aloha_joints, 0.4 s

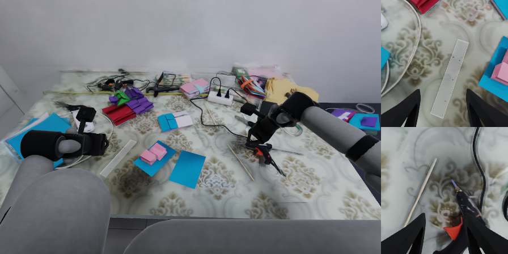R joints -23 42 -30 -105 8 61 -41, 541 -181 99, 24 29 -93, 76 -65 -1, 43. L joints 22 41 31 -133 36 68 -12, 473 370 142, 65 -5 -76, -8 -100 0, 50. Torso joints 667. Base. Camera 63 60 643, 70 0 -72, 0 -100 1
[0.376, 0.721, 0.534, -2.319, 0.637, 1.184, -0.218, 0.56, -0.395, 0.727, -0.528, -1.838, 0.133, 1.072, -0.716, 0.48, 0.667, 0.000, 0.000, 0.000]

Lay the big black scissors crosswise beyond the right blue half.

[0.376, 0.721, 0.533, -2.318, 0.636, 1.184, -0.218, 0.58, -0.394, 0.727, -0.528, -1.838, 0.133, 1.072, -0.716, 0.49, 0.667, 0.019, -0.005, 0.000]
